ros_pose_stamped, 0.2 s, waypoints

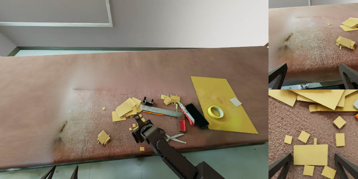R 559 -65 14, 35 24 -90, 56 -83 0, 83. L 376 291 76, 94 -1 -35, -2 -100 -3, 99. Camera 426 -17 658, 55 -2 -84, -1 -100 1
right_pose: {position: {x: 0.5586, y: -0.0646, z: 0.0142}, orientation: {x: -0.933, y: -0.286, z: -0.209, w: 0.064}}
right_gripper: {position: 0.0831}
left_pose: {position: {x: 0.3763, y: 0.2909, z: 0.0759}, orientation: {x: -0.822, y: 0.016, z: -0.569, w: 0.008}}
left_gripper: {position: 0.0991}

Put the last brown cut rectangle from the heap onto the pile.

right_pose: {position: {x: 0.5572, y: -0.0620, z: 0.0121}, orientation: {x: -0.932, y: -0.290, z: -0.206, w: 0.065}}
right_gripper: {position: 0.0779}
left_pose: {position: {x: 0.3765, y: 0.2909, z: 0.0758}, orientation: {x: -0.822, y: 0.016, z: -0.569, w: 0.008}}
